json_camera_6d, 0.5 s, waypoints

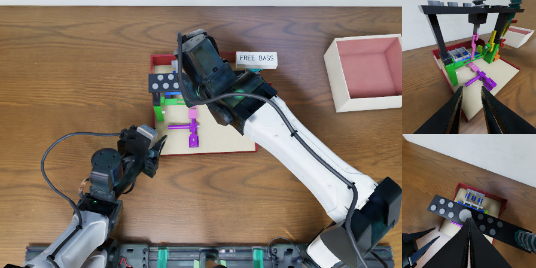R -9 -127 725, -23 -35 91, 92 -38 8, 0. L -105 5 828, 51 -63 59, 84 50 -20, 31. Camera 900, 0 -32 -95
{"right": {"position": [-0.009, -0.127, 0.725], "rotation": [-0.318, -0.855, -0.409, 0.921, -0.382, 0.083], "gripper": 0.000}, "left": {"position": [-0.105, 0.005, 0.828], "rotation": [0.165, -0.598, -0.785, 0.844, 0.497, -0.202], "gripper": 0.031}}

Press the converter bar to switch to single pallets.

{"right": {"position": [-0.013, -0.160, 0.642], "rotation": [-0.269, -0.828, -0.493, 0.922, -0.370, 0.118], "gripper": 0.000}, "left": {"position": [-0.105, 0.005, 0.828], "rotation": [0.165, -0.598, -0.785, 0.843, 0.499, -0.203], "gripper": 0.031}}
